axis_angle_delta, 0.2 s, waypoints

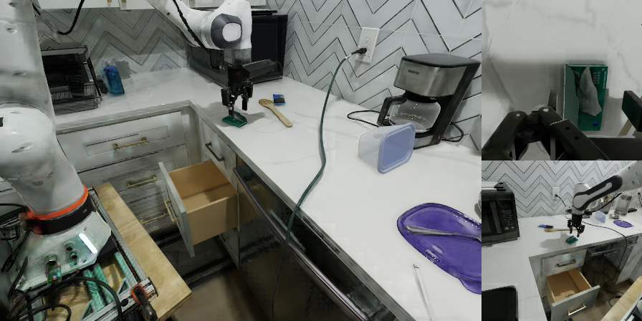R 595 25 53, -1 1 -100, -100 -10 1, 68. Camera 37 -609 404, 55 62 -56, 74 -67 -1

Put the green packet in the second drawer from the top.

position: -0.3 0.1 -0.2; rotation: -0.04 -0.02 -1.00 1.0; gripper: 6.8
